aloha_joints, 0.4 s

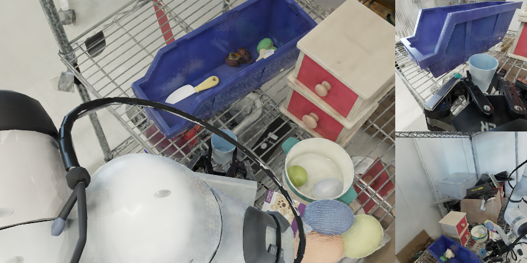R joints -24 50 9 -119 113 120 9, 604 30 29, 67 66 -33, 70 -72 -1, 43. Camera 328 -250 885, 27 36 -89, 79 -61 0
[-0.424, 0.870, 0.156, -2.085, 1.971, 2.099, 0.154, 0.49]

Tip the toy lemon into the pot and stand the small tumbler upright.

[-0.434, 0.884, 0.162, -2.077, 1.972, 2.087, 0.133, 0.33]
